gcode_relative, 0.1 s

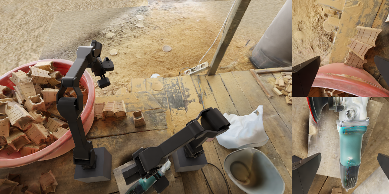R -82 -37 231, 0 -1 -100, -85 -52 1, 86. L 431 176 335, 24 -7 -97, -93 -30 -21, 86. Camera -192 -24 1009, 56 -4 -83, -10 -99 -2

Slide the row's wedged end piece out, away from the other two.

T1 G91 G1 X0.7 Y1.3 Z6.0 A0.2 B0.1 C0.0 S86.0
T2 G91 G1 X3.0 Y0.4 Z-18.3 A3.1 B2.5 C-3.4 S85.7
